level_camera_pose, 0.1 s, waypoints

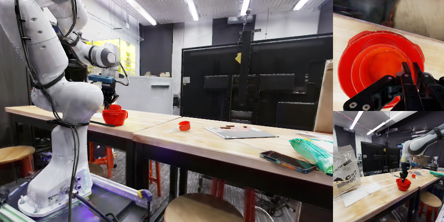R -336 126 975, -10 99 3, -96 -10 26, 10. Camera 227, 0 14 99, 100 -3 0
R416531494490599503404490526010

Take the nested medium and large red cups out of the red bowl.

R422516494492600499401492515000
